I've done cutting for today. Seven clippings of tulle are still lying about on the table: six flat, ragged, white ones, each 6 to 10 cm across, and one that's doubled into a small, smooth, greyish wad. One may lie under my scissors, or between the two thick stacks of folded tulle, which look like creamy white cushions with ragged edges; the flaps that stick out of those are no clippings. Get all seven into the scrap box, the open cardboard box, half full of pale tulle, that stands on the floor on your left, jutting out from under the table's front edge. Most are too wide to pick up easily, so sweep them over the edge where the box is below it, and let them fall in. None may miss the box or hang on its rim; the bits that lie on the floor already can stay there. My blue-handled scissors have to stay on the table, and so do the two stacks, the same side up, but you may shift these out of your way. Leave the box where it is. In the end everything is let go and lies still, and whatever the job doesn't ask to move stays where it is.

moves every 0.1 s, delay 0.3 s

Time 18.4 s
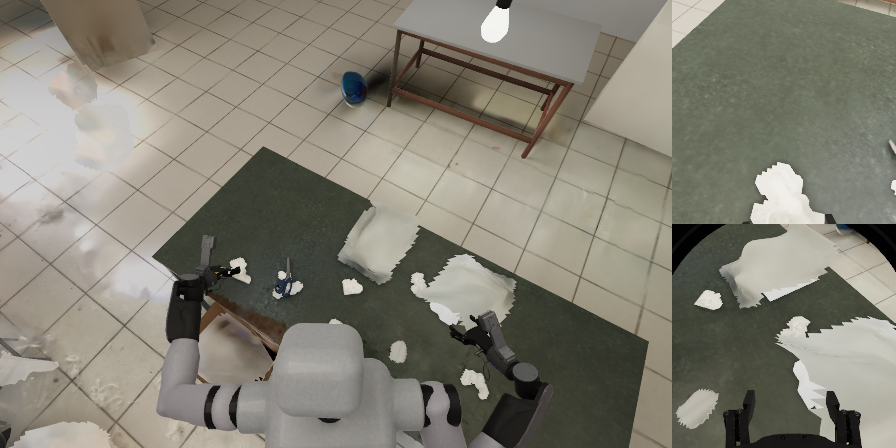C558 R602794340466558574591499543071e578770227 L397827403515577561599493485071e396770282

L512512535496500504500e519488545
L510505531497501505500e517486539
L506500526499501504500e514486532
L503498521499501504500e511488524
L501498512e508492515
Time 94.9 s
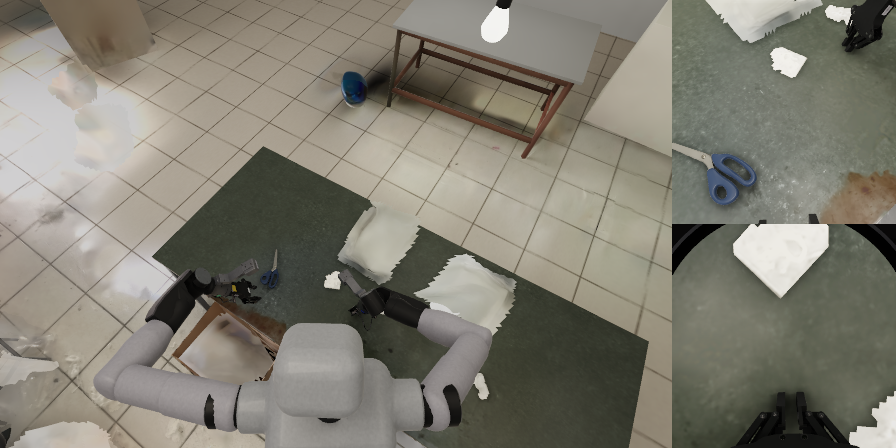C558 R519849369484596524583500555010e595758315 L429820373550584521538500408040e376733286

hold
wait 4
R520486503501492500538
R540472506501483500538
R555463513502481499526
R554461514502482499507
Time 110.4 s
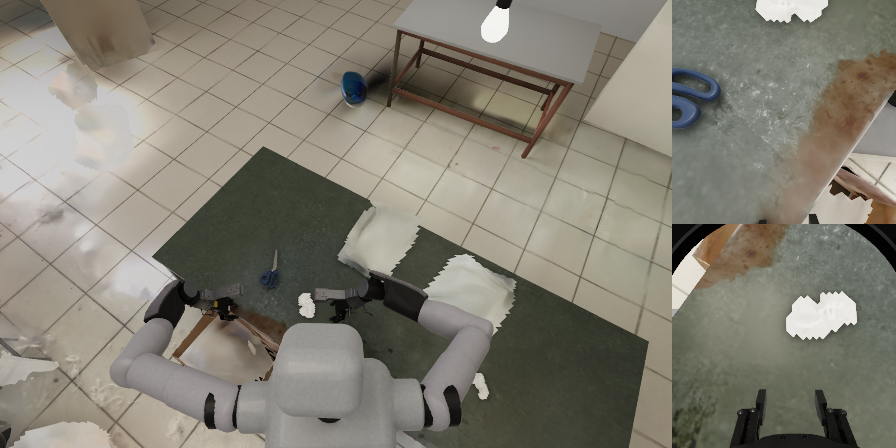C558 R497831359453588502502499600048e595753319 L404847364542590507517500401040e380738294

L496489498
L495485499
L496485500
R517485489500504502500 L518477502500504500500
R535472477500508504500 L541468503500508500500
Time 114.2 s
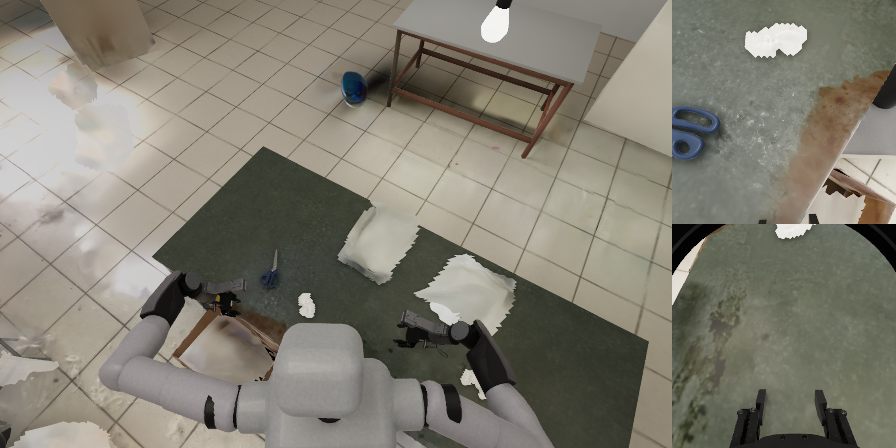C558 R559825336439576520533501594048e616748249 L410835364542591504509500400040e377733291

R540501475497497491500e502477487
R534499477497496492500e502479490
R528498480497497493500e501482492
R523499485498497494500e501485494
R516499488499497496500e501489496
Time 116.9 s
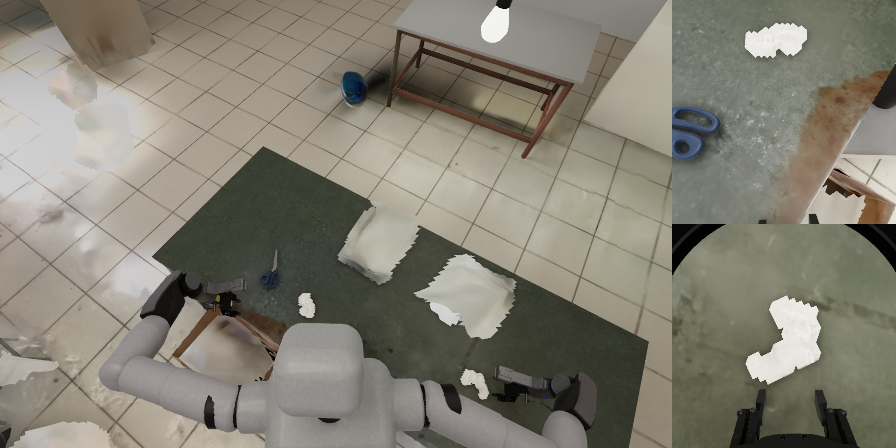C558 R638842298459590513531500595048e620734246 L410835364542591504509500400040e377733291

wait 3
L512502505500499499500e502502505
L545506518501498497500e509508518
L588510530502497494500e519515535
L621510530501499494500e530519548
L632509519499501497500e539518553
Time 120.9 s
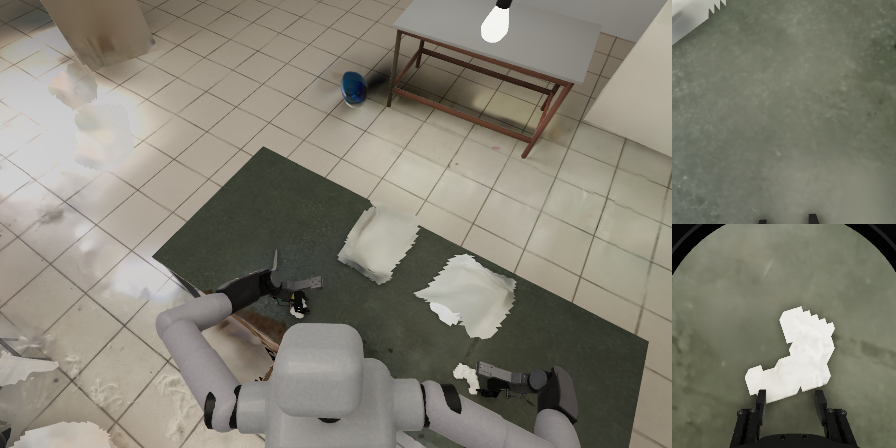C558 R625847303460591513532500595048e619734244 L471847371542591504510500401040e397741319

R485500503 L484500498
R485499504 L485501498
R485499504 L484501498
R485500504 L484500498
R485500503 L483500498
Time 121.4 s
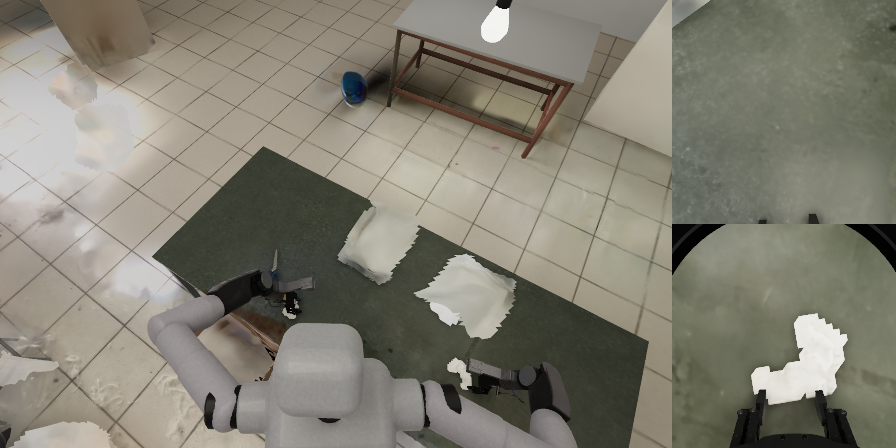C558 R619847305460591513532500595048e619734243 L465847370542591504510500401040e394740316

R484500503 L484500498
R484500503 L484501497
R484500502 L483501498
R485500502 L483501498
R484501503 L483501498
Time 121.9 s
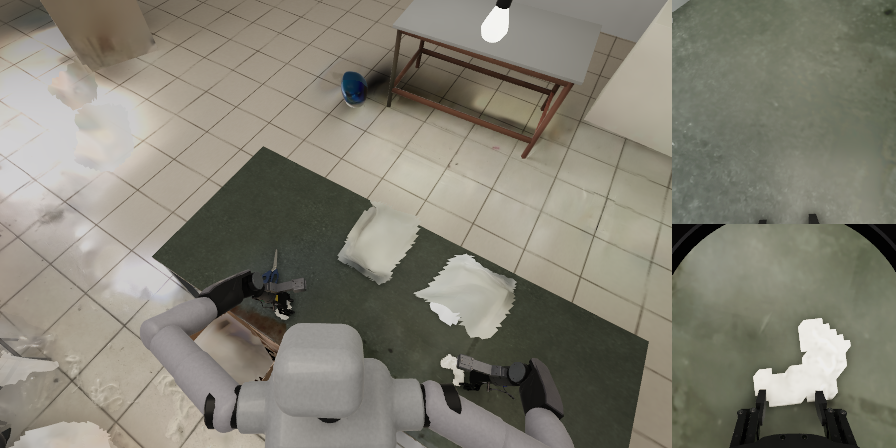C558 R612847308461591514532500595048e618734242 L457847369542591504510500401040e391738313

R484501503 L483501498
R484500503 L483500498
R484500503 L484500498
R484500503 L484501498
R484500503 L483501498
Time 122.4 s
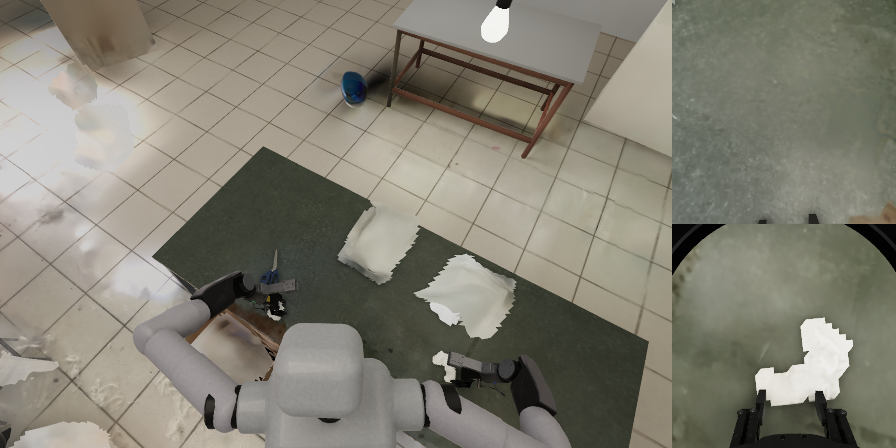C558 R605847310461591514532500595048e618735242 L450847368542591504510500401040e388737311

R484500504 L483501498
R484500504 L483500498
R484500504 L483500498
R484500504 L483501498
R485500504 L483501498
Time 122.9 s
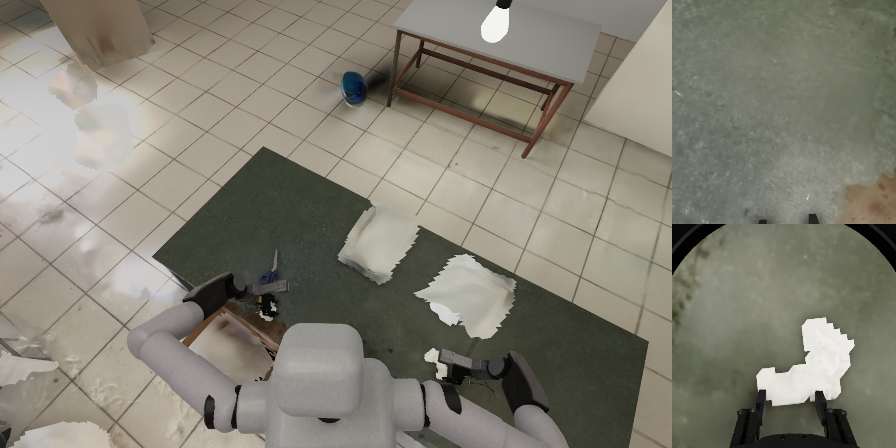C558 R597847312460591514532500595048e618735242 L443847368542591504510500401040e386736308

R485500503 L483501497
R484500503 L483501497
R484500504 L484501497
R484500504 L484501497
R484500504 L483501497
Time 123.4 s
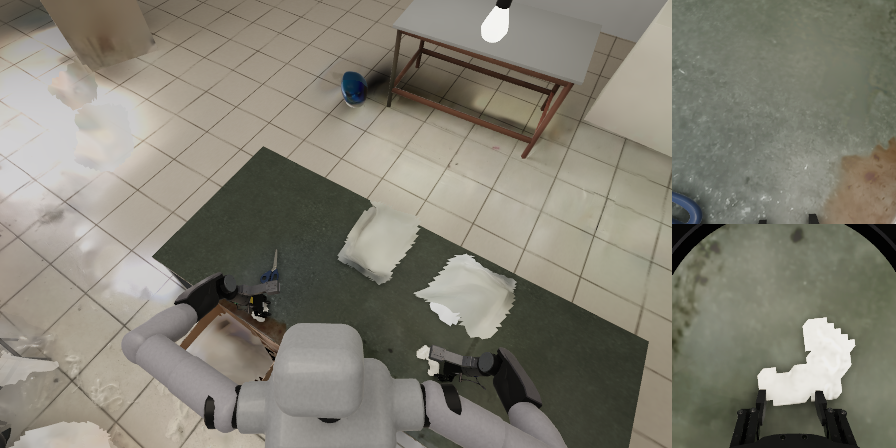C558 R590847315460591514532500595048e618736243 L435847367542591504510500401040e384735306

R484500504 L483501497
R484500504 L483501497
R485500503 L483501497
R485500503 L483501496
R484500504 L483502496
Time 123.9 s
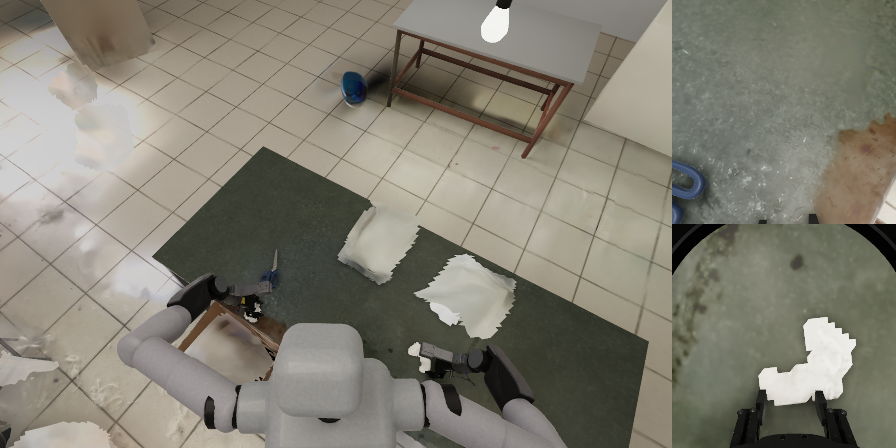C558 R583847317460591514532500595048e619738245 L428847366542591504510500401040e383734304

R484500504 L483502496
R484500504 L483502496
R485500504 L483501496
R484500504 L483501496
R484500504 L483502496
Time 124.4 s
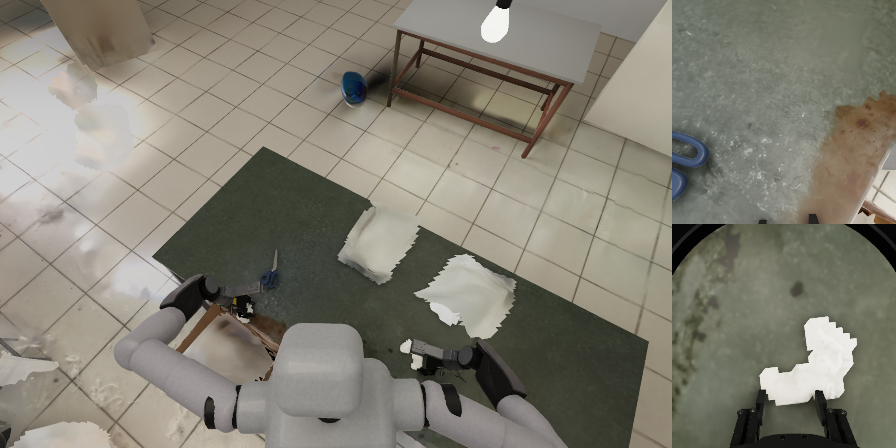C558 R576847319460591514532500595048e619739247 L420847366542591504510500401040e382733302

R485500503 L484502496
R485500504 L484502496
R484500504 L484501496
R484500504 L483501495
R484500504 L483502496
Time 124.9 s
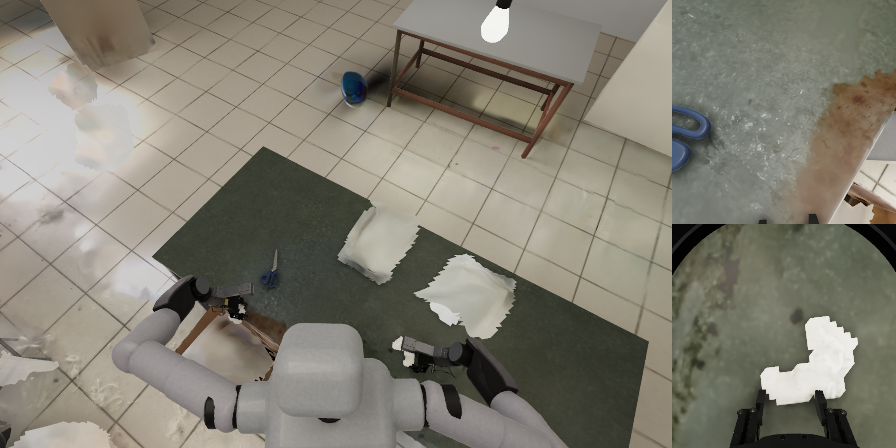C558 R569847322461591513532500595048e619742250 L413847365542591504510500401040e381733301

R484500504 L484502496
R483500504 L485501496
R483500504 L485501496
R484500504 L484501496
R484500504 L489499497
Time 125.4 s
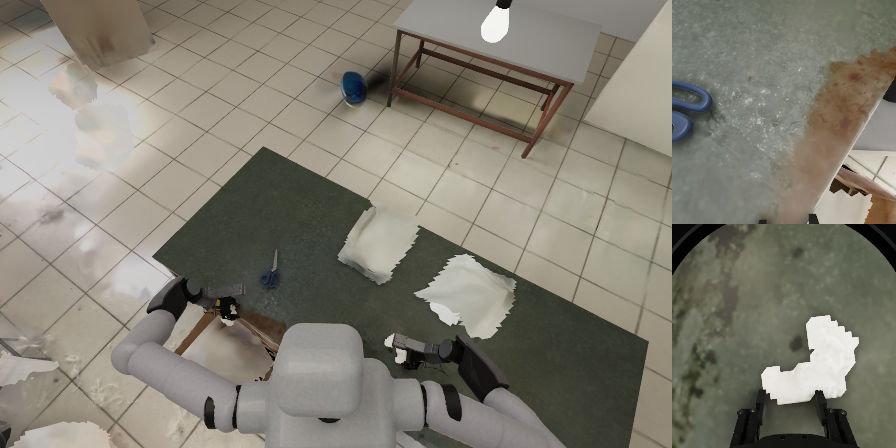C558 R562847324461591514532500595048e617747252 L405847364542591504510500400040e381733300

R484500503 L494496497
R483500503 L497494498
R483500503 L498493499
R483500504 L498493499
R483500504 L497492499
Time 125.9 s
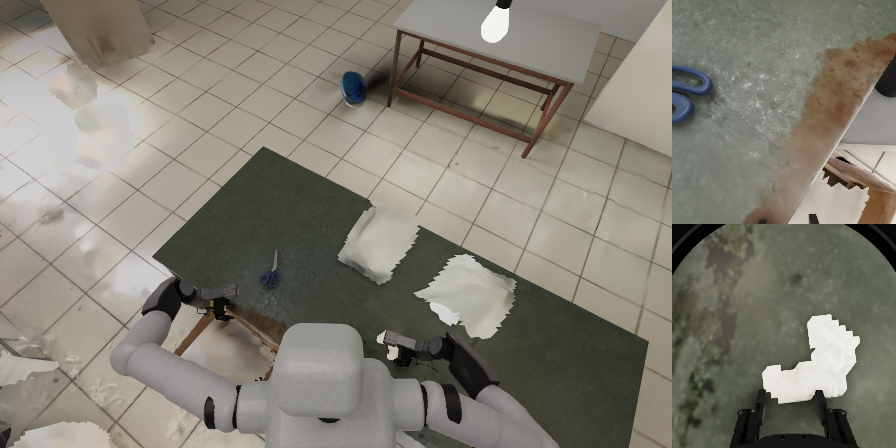C558 R555847327461591514532499595048e616751254 L401846363542591504510500401040e381733300

R483500503 L497492499
R483500503 L497493500
R483500503 L498496500
R484500503 L499498500
R484500503
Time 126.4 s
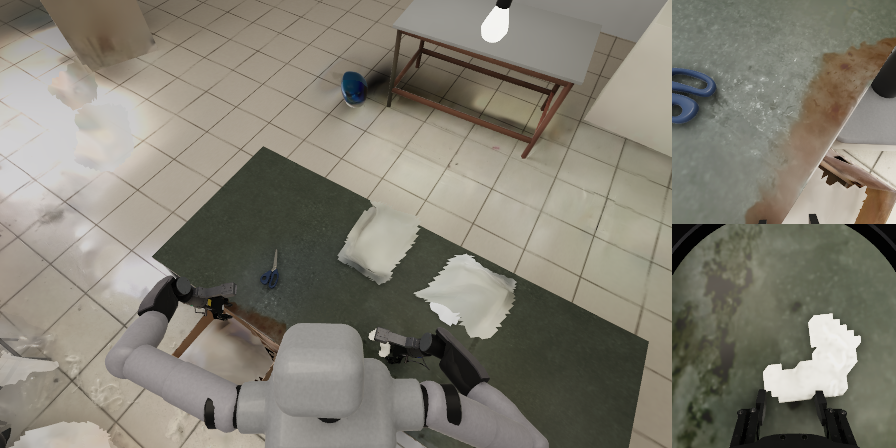C558 R548847329461591514532499595048e613757256 L400843363542591504510500401040e379731298

R483499503
R483499503
R483500504
R483500505
R484500504
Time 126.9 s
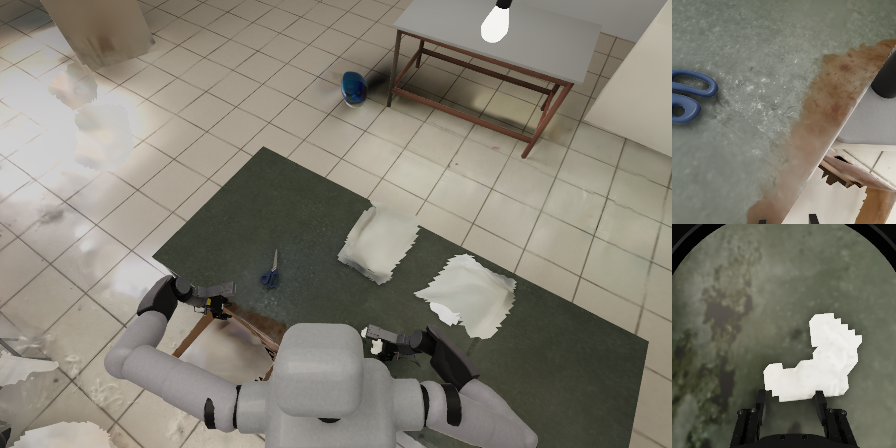C558 R541847331461591514532499595048e610762259 L400842363542591504510500401040e379731298

R484500504
R484500504
R484499504
R484499504
R484500505
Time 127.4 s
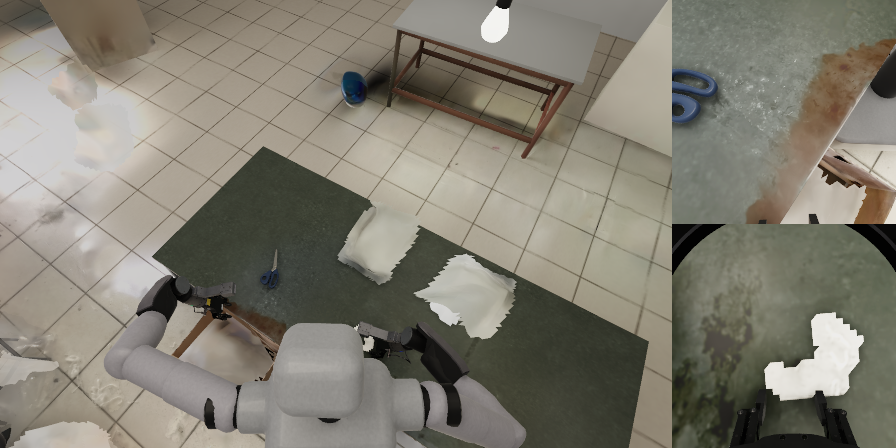C558 R533848334461591514532499595048e606768262 L399842363542591504510500401040e379731298

R484500505
R484499504
R484499504
R484500504
R484500505
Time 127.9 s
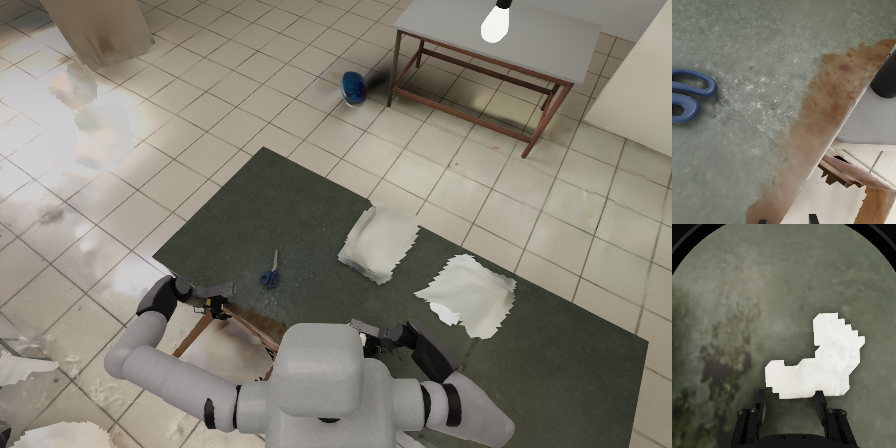C558 R527848336461591514532499595048e602772265 L399842363542591504510500401040e379731298

R484499504
R484499504
R484500504
R484500505
R484500504
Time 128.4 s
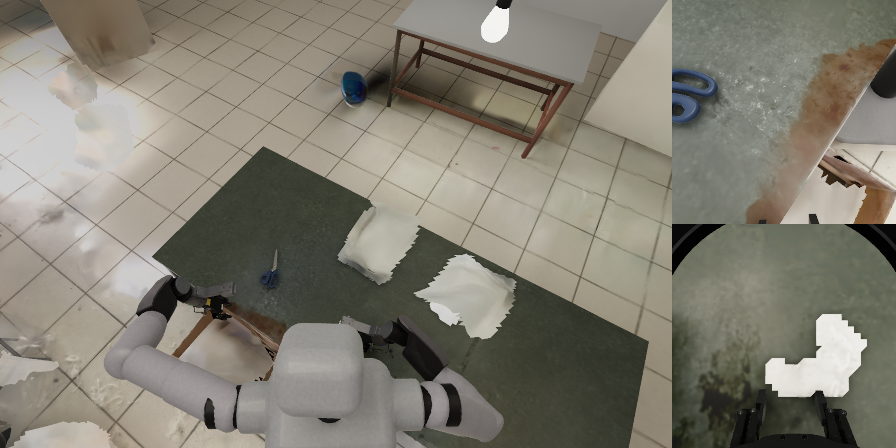C558 R520848338461591514532500595048e598776269 L399842363542591504510500401040e379731298

R485500504
R485500504
R485500504
R484500503
R484500503
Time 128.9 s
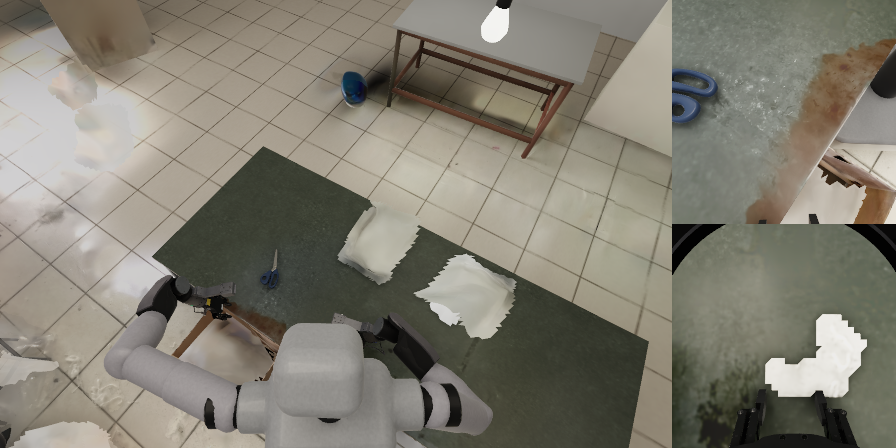C558 R513847341460591514532499595048e593779273 L399842363542591504510500401040e379731298

R484500504
R484500504
R484500504e485508503
R485500504e484507502
R484500503
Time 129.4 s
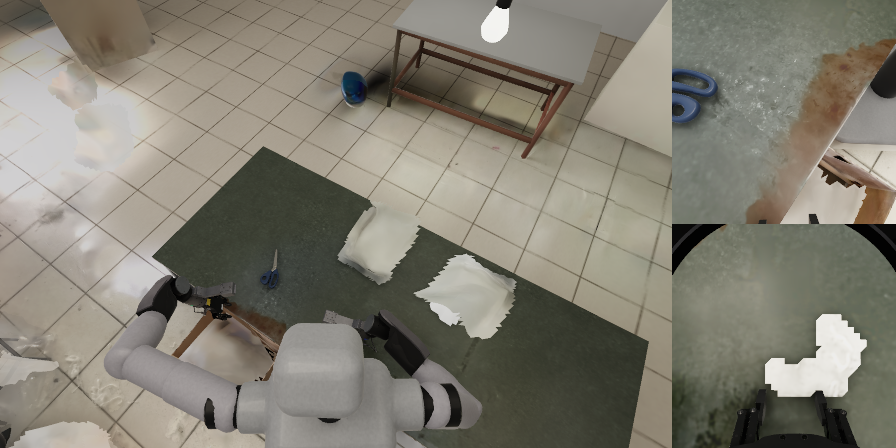C558 R505847343460591514532499595048e587782276 L399842363542591504510500401040e379731298

R485500504
R484500503
R485500504
R484500504
R484500504
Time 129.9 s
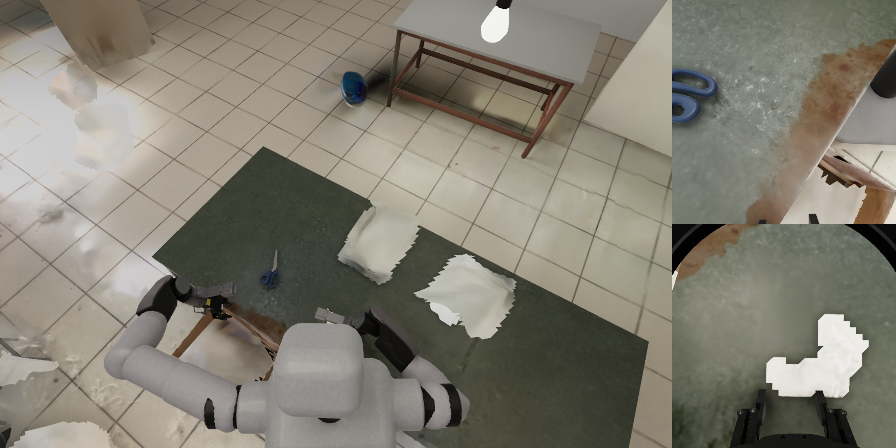C558 R498847345460591514532500595048e580785280 L399842363542591504510500401040e379731298

R484500504
R485500504e484505502
R485500504e483505501
R484500503
R484500503
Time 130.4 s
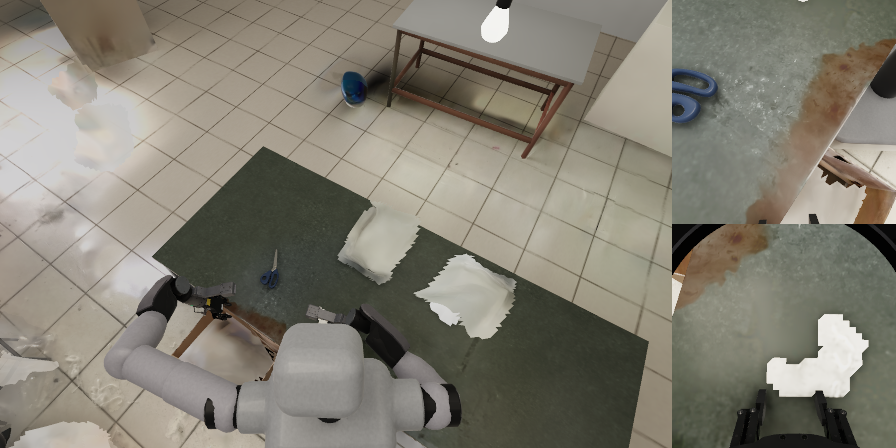C558 R491847348461591514531499595048e574787283 L399842363542591504510500401040e379731298

R485500503
R485500503
R485500504
R484500504e482503502
R489500503e485502499
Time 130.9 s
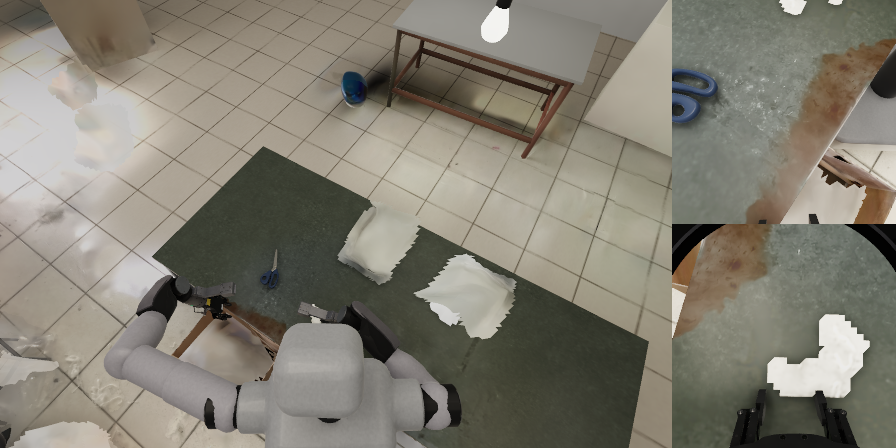C558 R484847350460591514532500595048e568788285 L399842363542591504510500401040e379731298

R496495498
R503490496
R506487497
R507487497
R504491498
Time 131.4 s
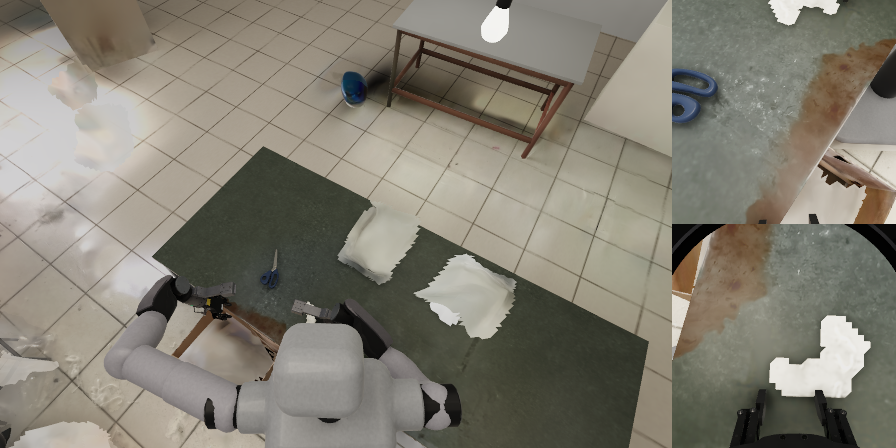C558 R480846351460591513532500595048e563788286 L399842363542591504510500401040e379731298

R521482498502499507500 L520486497500506500500
R540471496504498513500e538496464 L540472495500513500500
R556470496505499514500e545491455 L553463497501517499500
R553471492503499514500 L552462497502517499500
R555471493503499514500 L552463497501516499500
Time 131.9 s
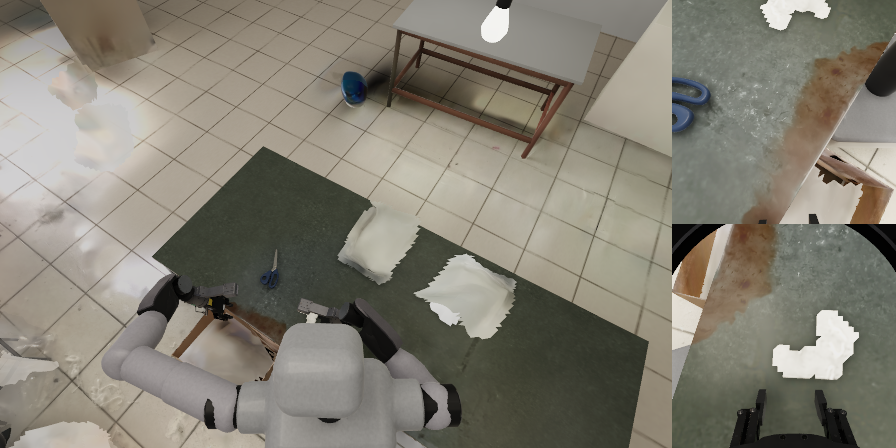C558 R486838350453587514530500596048e571787283 L404839361541591501505499400040e379729297

R554470494504499514500 L551463496501516499500
R536485496502501507500 L532477499501510499500
R514499497e511493493 L511492501501504499500
R499500497e506497500
hold
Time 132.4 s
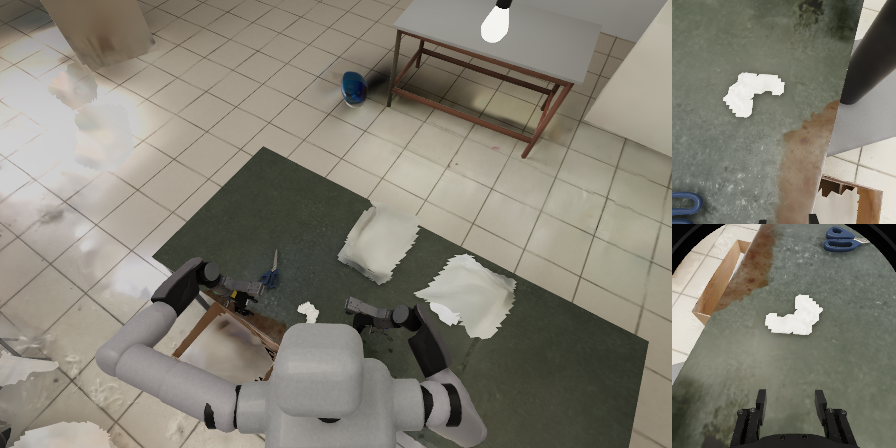C558 R511822349432571519527500596048e589781265 L428821359541591490477500403040e378724297

hold
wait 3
L507504501500500501500e502503505
L524515506500501503500e509512516
L551526510500502504500e519526529
L577535509500502503500e529541535
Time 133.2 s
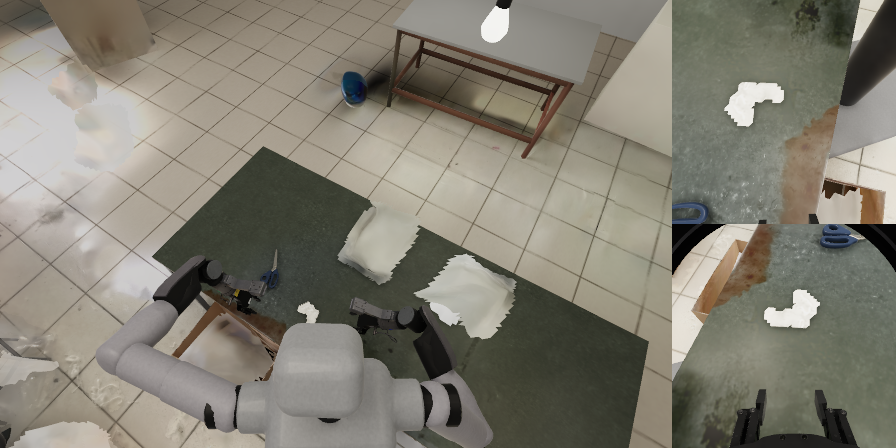C558 R512822348432571519527501596048e592779263 L430821360541591490475500403040e379725299

L597538502e538553532
L606534494500499496500e543559523
L602526487499496494500e542557512
L582518485498494494500e536547503
L553509488498495495500e524530498
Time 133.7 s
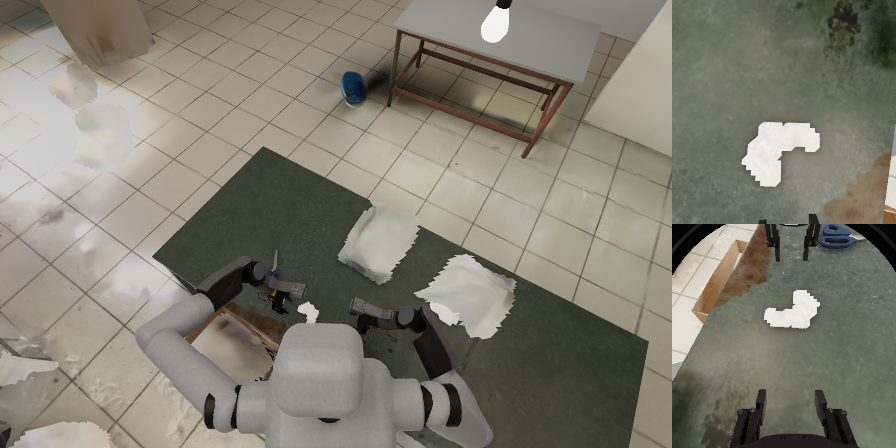C558 R512822348432571519527501596048e592779263 L461835364535593491474500403040e390740311

L521503495499497498500e509513498
L504500500
hold
hold
hold
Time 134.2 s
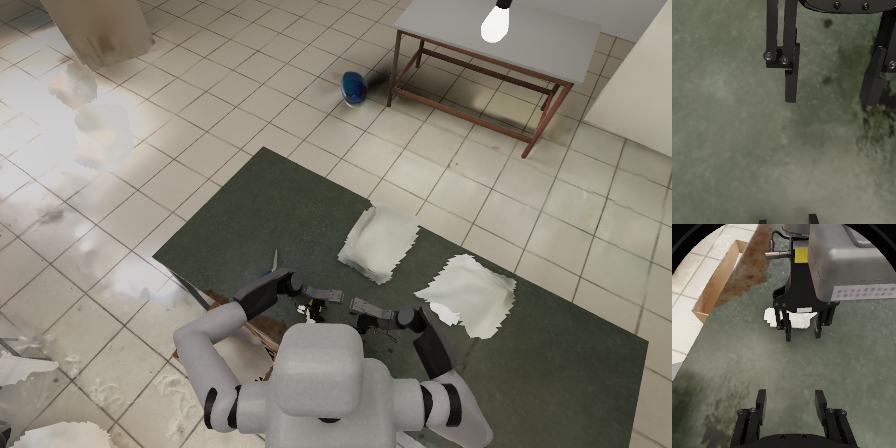C558 R512822348432571519527501596048e592779263 L490842360541591491481500402040e404757314

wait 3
L500506500500500500508
L500512500500500500508
L501515499500500500505
L496512499
L490509501
L491505502
L490503501
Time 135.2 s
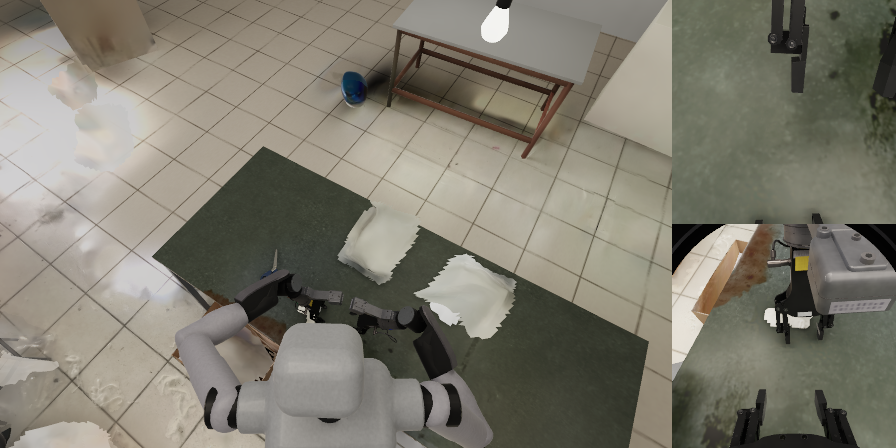C558 R512822348432571519527501596048e592779263 L489846361542591492481500402047e404758313

L488501501
L484501502
L485500503500499500500
L485499504
L486499503499498499500
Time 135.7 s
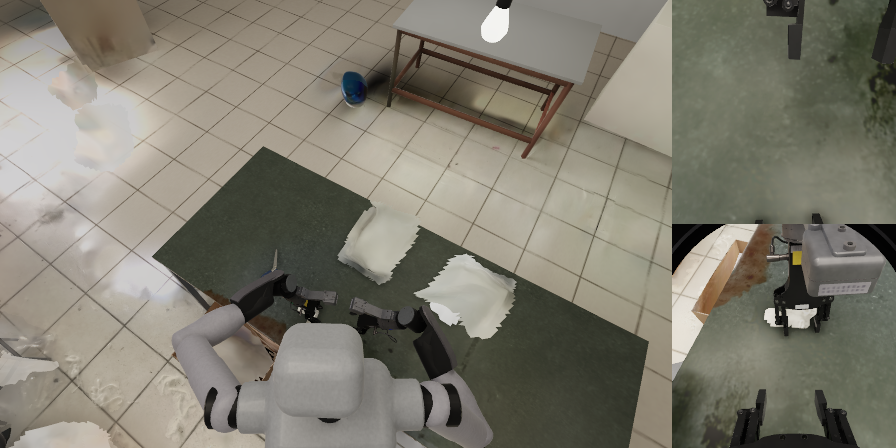C558 R512822348432571519527501596048e592779263 L484847362541591492481500402047e403758312

L486500503
L485501503
L485500503500499500500
L485500503
L486500502500498500500
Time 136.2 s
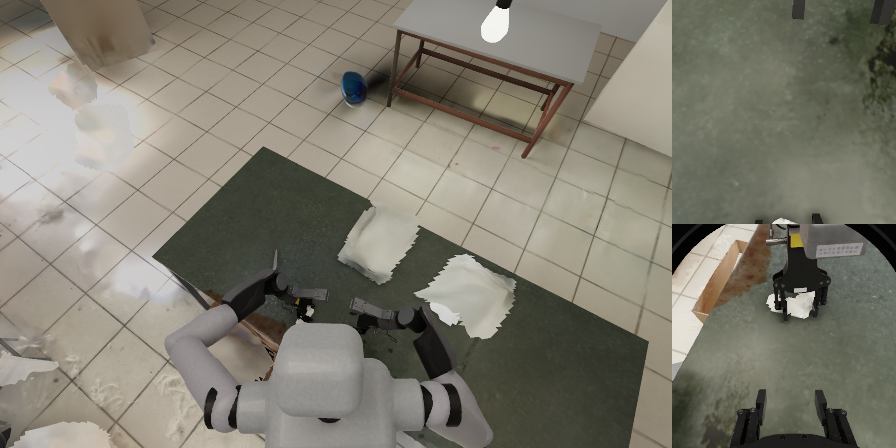C558 R512822348432571519527501596048e592779263 L477847363542590493483500401047e399756310

L486500502
L485500502500498500500
L485500503
L485500503500498500500
L486500503
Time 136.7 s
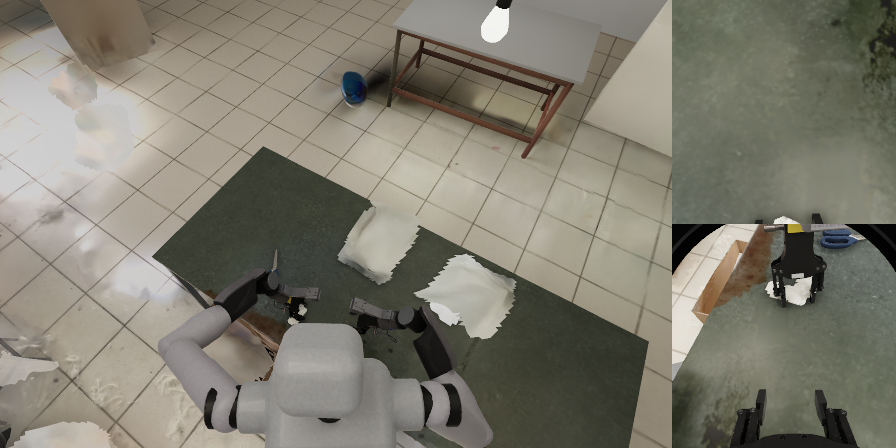C558 R512822348432571519527501596048e592779263 L469847365542591494486500401047e396755308

L486500502499498500500
L486500502499497500500
L485500502
L485500502500498499500
L485500502500497499500
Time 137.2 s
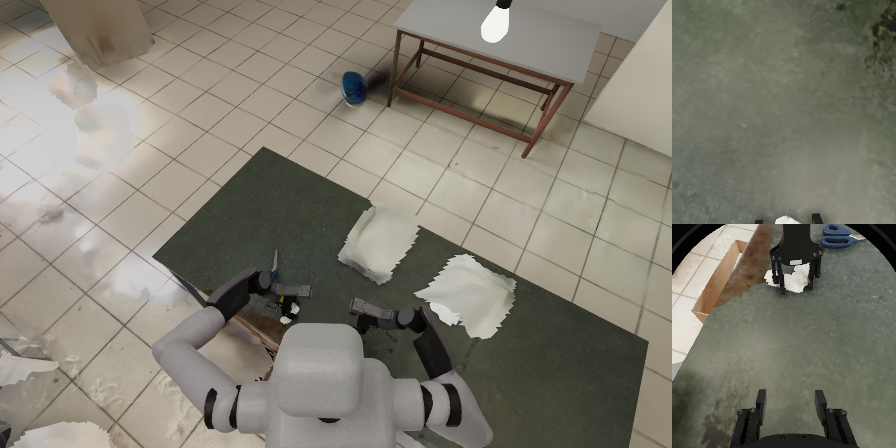C558 R512822348432571519527501596048e592779263 L462847366542591496489500401047e394753306

L485500502
L485500502500498500500
L485500502500497500500
L485500501499497500500
L485500501499497500500
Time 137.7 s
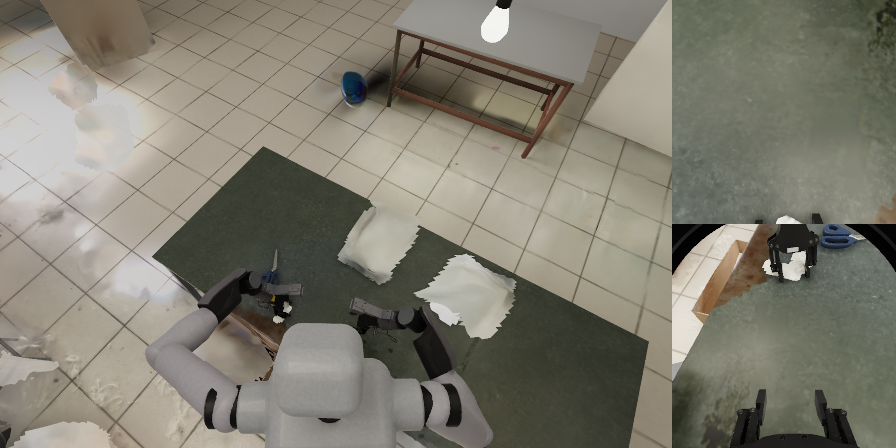C558 R512822348432571519527501596048e592779263 L454847367542591498494500400047e391752304

L485500501500497500500
L485500501
L485500501500497500500
L485500502500496500500
L485500502500497500500
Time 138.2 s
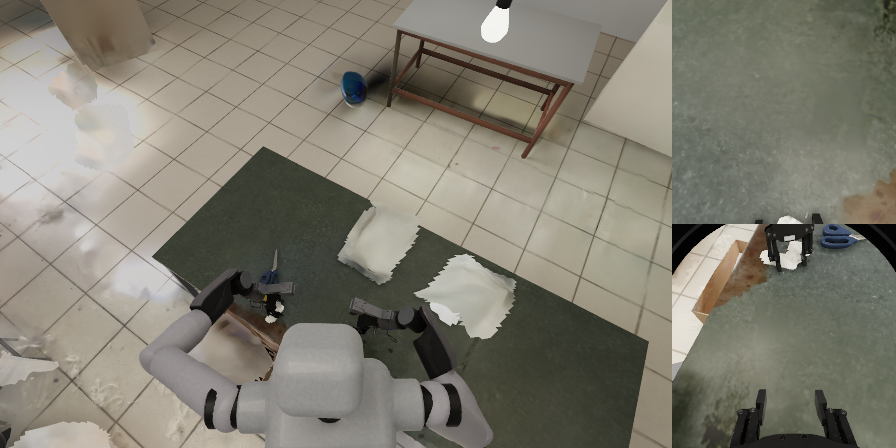C558 R512822348432571519527501596048e592779263 L447847368542591499498500400047e389750302

L485500501500497499500
L485500501500497499500
L484501500500496500500
L485500500500496500500
L485500500499496500500
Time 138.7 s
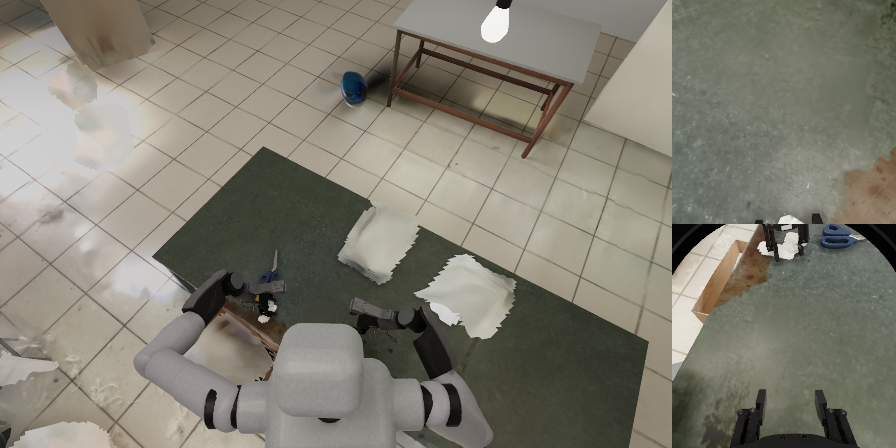C558 R512822348432571519527501596048e592779263 L440847368542591502503500400047e387749299

L486500501500496500500
L485500500500497500500
L485500500500497500500
L485500500500496500500
L486500499500496499500
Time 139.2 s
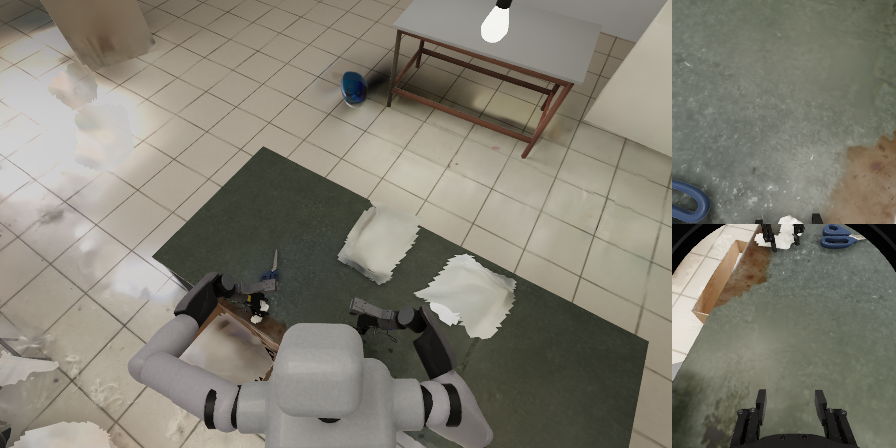C558 R512822348432571519527501596048e592779263 L433847368542591505510500401047e385747297

L485500499500496499500
L484500499500495500500
L484500499500495500500
L485500498500496500500
L485500499500496500500
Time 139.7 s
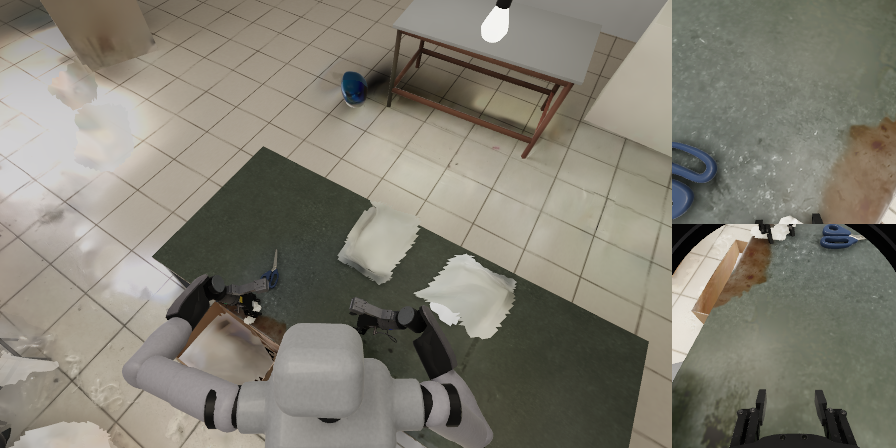C558 R512822348432571519527501596048e592779263 L425847368542591507517500401047e383746294

L485500499500495500500
L485500499500495500500
L485500498499497500500
L485500497500497500500
L486500497
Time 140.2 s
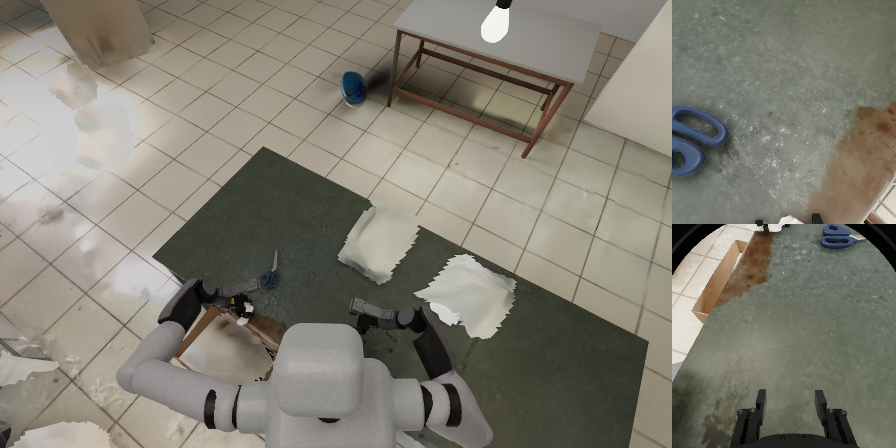C558 R512822348432571519527501596048e592779263 L417847367541591511526500403047e381744291

L485500495500498500500
L486500496500497500500
L485500496
L485500496500498499500
L485500496499498499500
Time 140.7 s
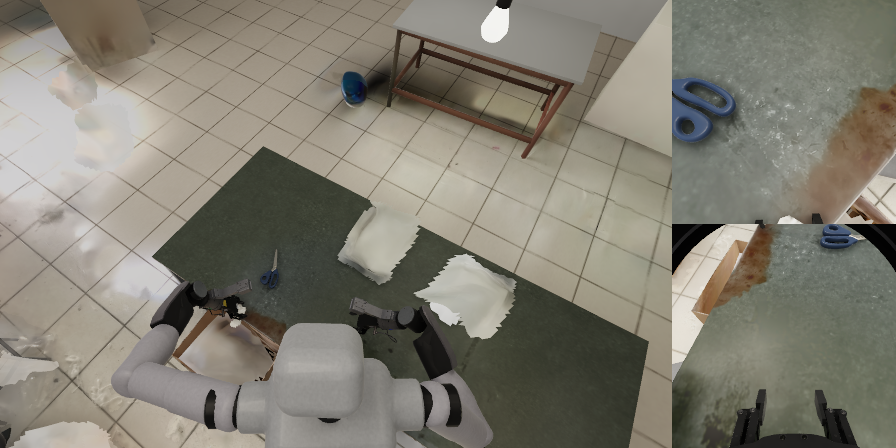C558 R512822348432571519527501596048e592779263 L410847366540591513530500405047e379743289

L485500496
L487500496
L488500496
L491489496
L493478497
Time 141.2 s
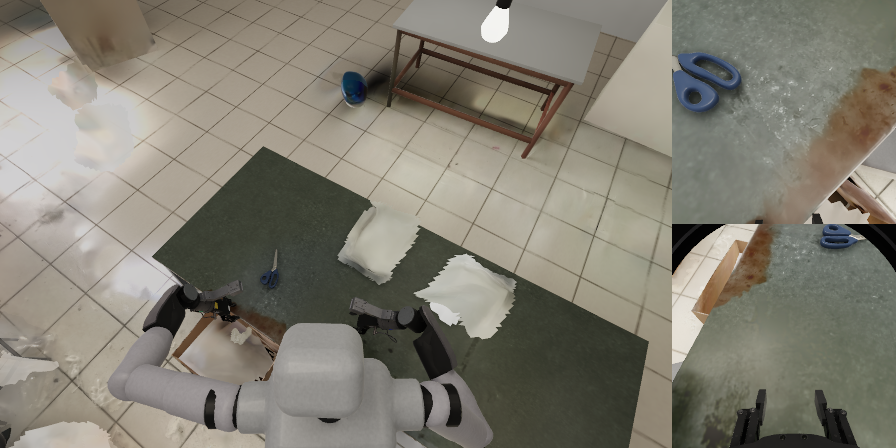C558 R512822348432571519527501596048e592779263 L403847364540591513532500405047e378741287

L495463500
L498453502
L500468503
L501488503
L502499500
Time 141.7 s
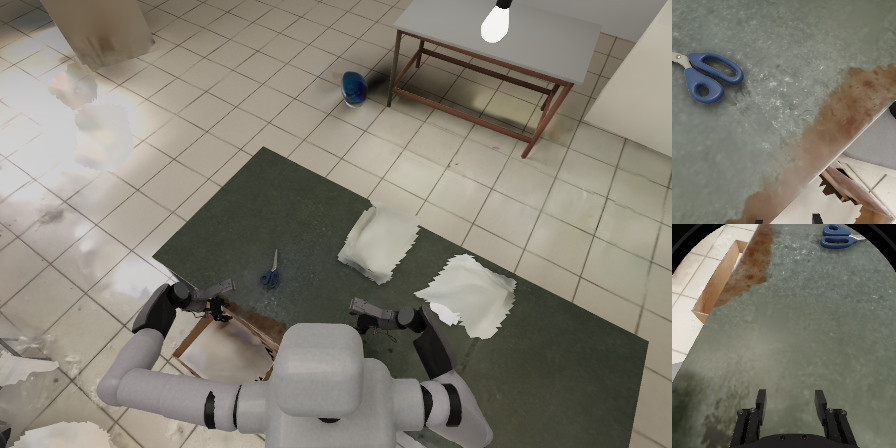C558 R512822348432571519527501596048e592779263 L399837362540591512532499405047e376736284

hold
hold
R508488500500500500523 L492480489500500500523
R516475500500500500523 L483462477500500500523
R520470501501500499514 L475453473501499501514
R520470500e526481504 L477453473
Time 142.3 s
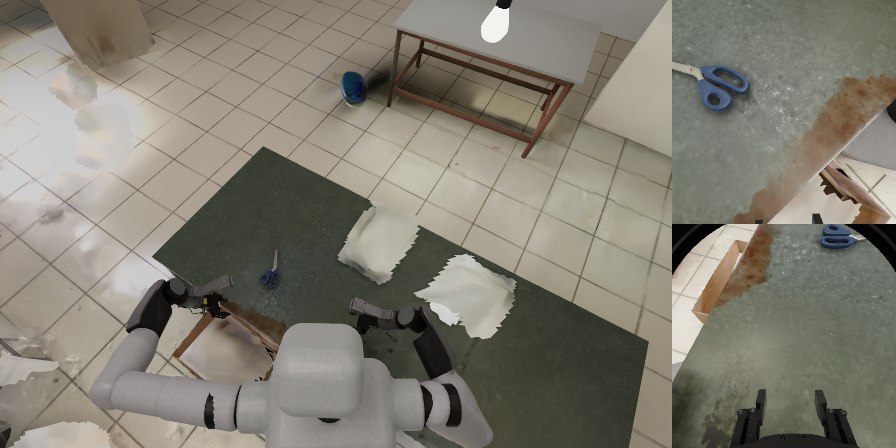C558 R513821348432571518527501596052e592779263 L399831362540591513532499405051e375731281

R512483500e520485504 L486472484
R507497502 L495491496
L502499500
hold
hold
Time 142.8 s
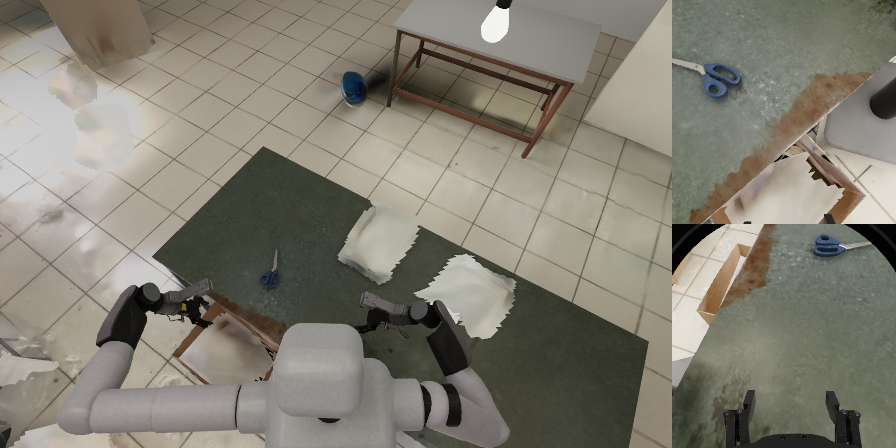C558 R520809348432571519527501596070e600773264 L390813351540591514533500406069e372717269

hold
hold
hold
hold
hold
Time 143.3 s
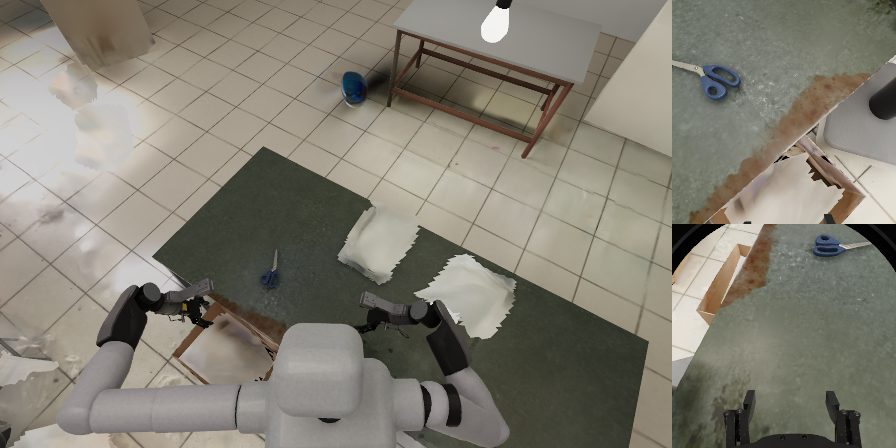C558 R520809348432571519527500596070e600773265 L391813351540591514533500406069e372717269

hold
hold
hold
hold
hold
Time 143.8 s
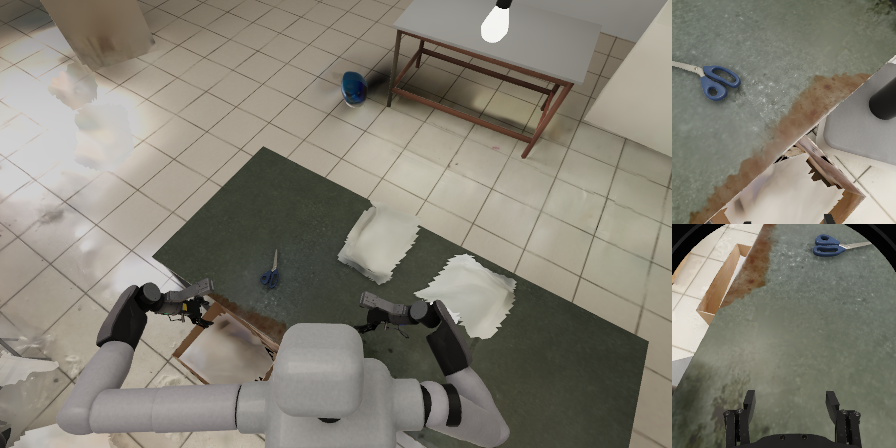C558 R520809348432571519527500596070e600773265 L391813351540591514533500405069e372717269

hold
hold
hold
hold
hold
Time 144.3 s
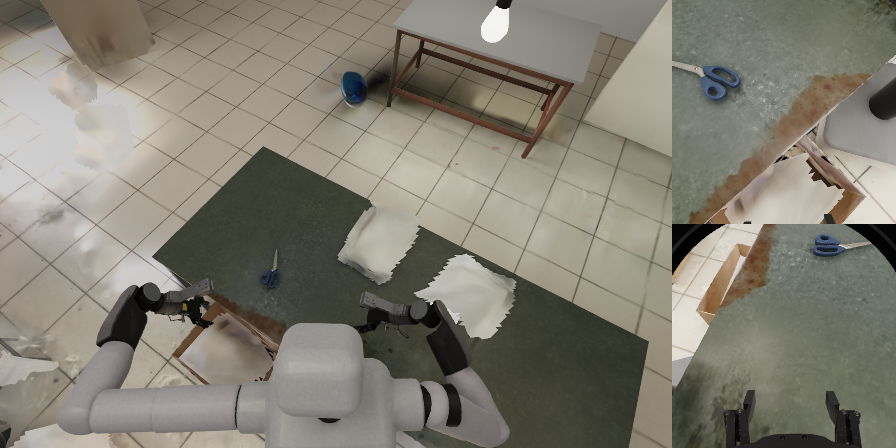C558 R520809348432571519527500596070e600773265 L391813351540591514533500405069e372717269

done
